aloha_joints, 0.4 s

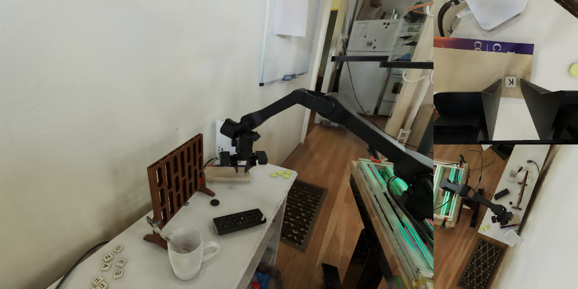R joints -17 150 115 -43 12 48, 497 -188 45, 13 -26 -96, -91 -41 -1, 31. Camera 330 565 502, 32 -86 -41, -94 -35 1
[-0.296, 2.627, 2.001, -0.744, 0.213, 0.831, 0.36]

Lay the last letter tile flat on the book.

[-0.293, 2.481, 1.847, -0.735, 0.214, 0.834, 0.37]
